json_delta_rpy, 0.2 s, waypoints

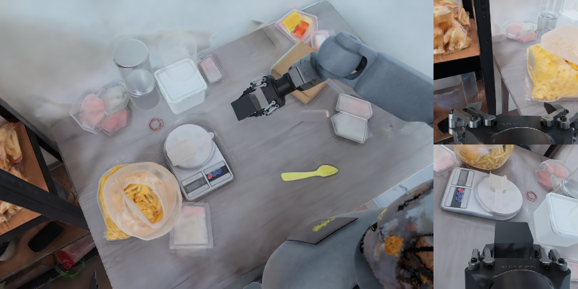R 478 -129 118, 29 59 -76, 94 0 35, 56. L 297 461 104, 75 -29 -60, -36 -93 0, 103. Camera 127 163 951, 32 -18 -93, -49 -87 0

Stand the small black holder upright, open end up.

{"right": {"position": {"x": 7.6, "y": 16.3, "z": -20.4}, "rotation": {"roll": -31.3, "pitch": -2.5, "yaw": 17.4}, "grip": 0.41}}
